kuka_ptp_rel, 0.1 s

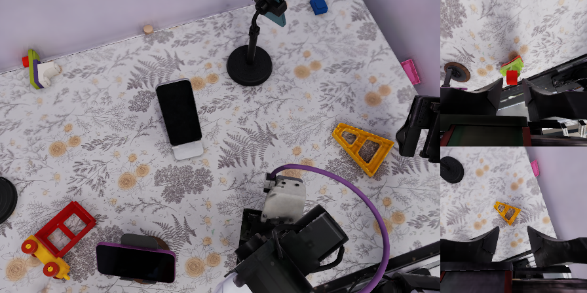R joints -23 61 56 -42 -2 -1, 262 -413 191, 65 -25 -72, -36 -93 0, 71. L joints -71 116 102 -61 -13 -42, 158 -93 115, 30 -18 -94, -46 -89 2, 45. Camera 150 -6 772, 32 -10 -94, -31 -95 0

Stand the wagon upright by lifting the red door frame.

R: GRIP(70.8)
L: PTP_REL {A1 1.12, A2 -0.75, A3 2.47, A4 -2.87, A5 -0.36, A6 1.45}
L: GRIP(85.3)
